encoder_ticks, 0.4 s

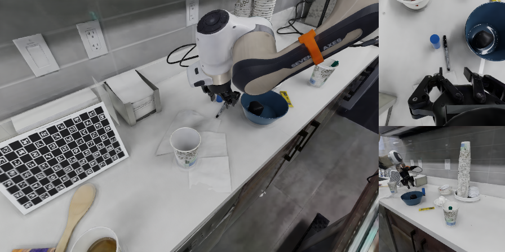R joints 0 28 24 -104 -40 121 -57, 620 156 84, 13 -37 -92, -97 -24 -4, 60. Camera 267 607 556, 52 -44 -73, -64 -77 1
2052,2361,2319,863,1590,3427,1403,60

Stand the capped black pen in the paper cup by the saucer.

2070,2387,2318,897,1560,3399,1361,61
